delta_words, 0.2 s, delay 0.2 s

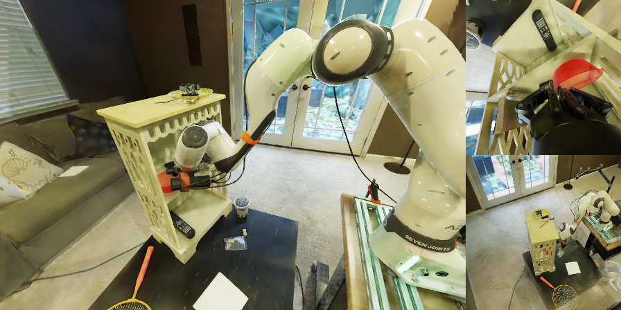R -244 463 599, -38 77 50, -91 -21 -37, 6. Camera 902, -2 52 86, 100 4 0

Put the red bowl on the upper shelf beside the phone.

R right 2 near 1 tipaway 0 close 6
